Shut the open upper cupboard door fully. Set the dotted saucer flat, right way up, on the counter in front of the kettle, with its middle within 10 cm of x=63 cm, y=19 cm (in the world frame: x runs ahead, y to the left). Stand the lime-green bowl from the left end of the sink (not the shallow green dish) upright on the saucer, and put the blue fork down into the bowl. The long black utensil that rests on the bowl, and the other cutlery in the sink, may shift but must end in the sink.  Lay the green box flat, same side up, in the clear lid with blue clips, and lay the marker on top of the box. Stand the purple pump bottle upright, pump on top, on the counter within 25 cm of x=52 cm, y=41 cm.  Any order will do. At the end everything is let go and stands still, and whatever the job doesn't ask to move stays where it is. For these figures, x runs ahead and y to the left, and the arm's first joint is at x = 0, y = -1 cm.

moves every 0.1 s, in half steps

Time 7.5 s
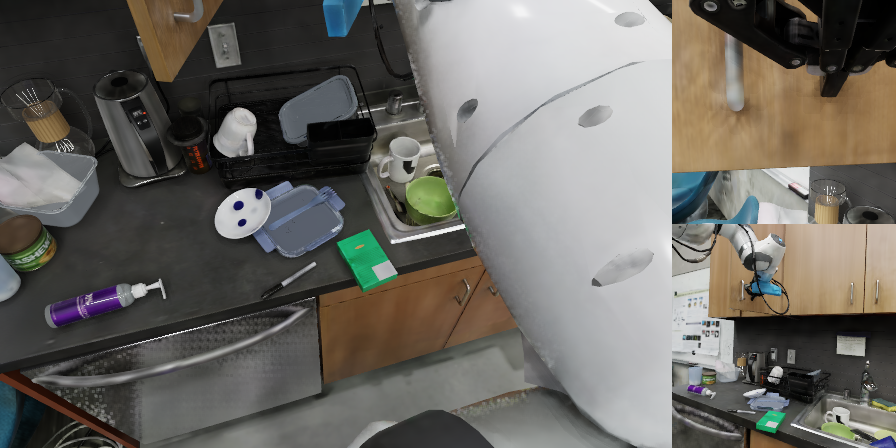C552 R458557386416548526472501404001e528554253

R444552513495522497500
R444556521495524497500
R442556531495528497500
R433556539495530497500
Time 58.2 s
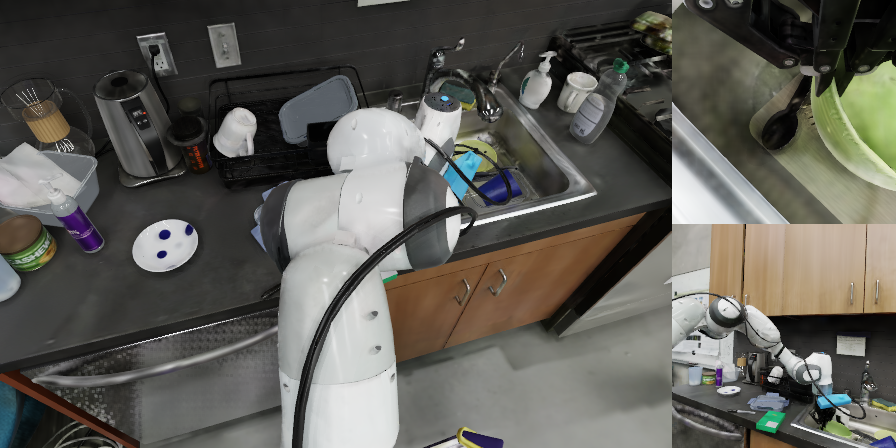C552 R552711425502600507451507413006e507593323

R484394464493506501494
R489386461493506501495
R494380460493506498495
R495374461493506498495
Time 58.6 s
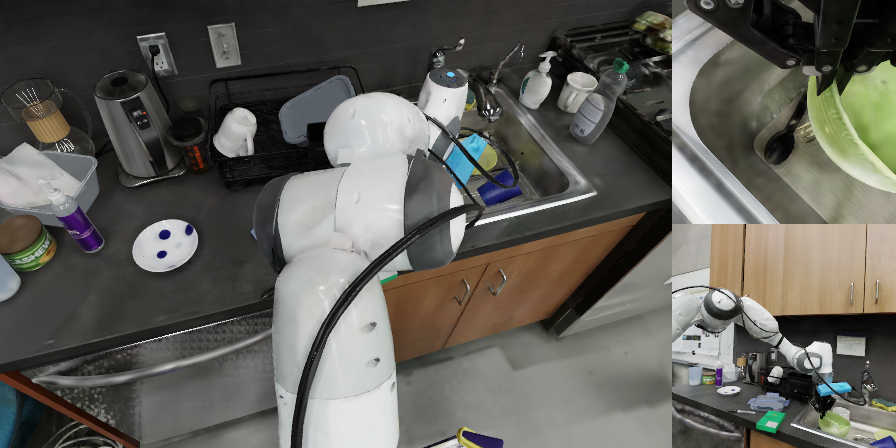C552 R551698425501600507450506413005e506587319

R493372463493506498495
R492366464495506497495
R493360466495506497495
R493368468495506497495e503438446
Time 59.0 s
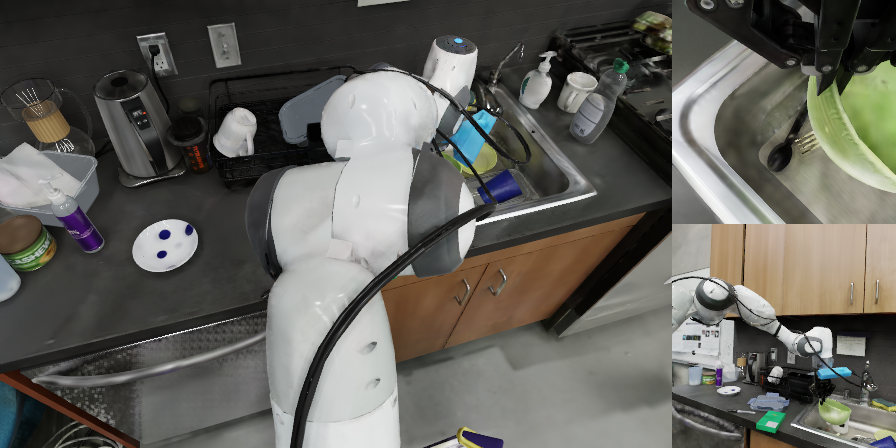C552 R551681424501600506450506413005e506581314

R495378470496506498495e504446451
R497414470496506498495
R499446472494506500495
R501470472493506498495
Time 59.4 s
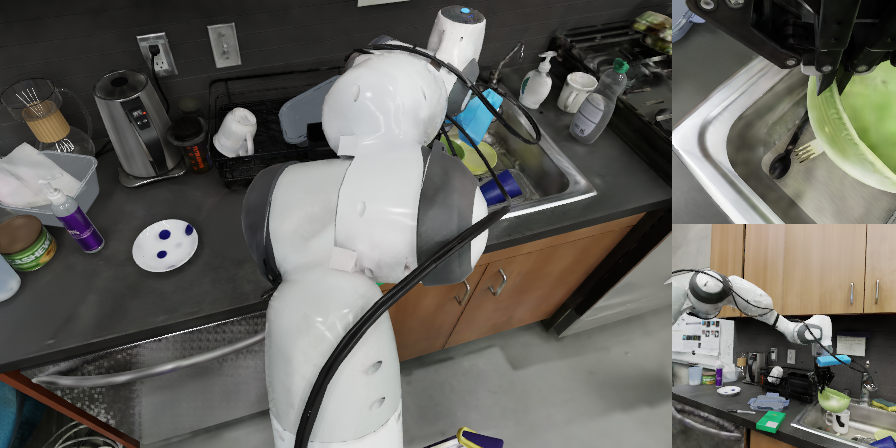C552 R550670424500600507450506413005e507576311

R501482475495506497495
R503482476495506497495
R501482477495506497495
R498482480496504498495
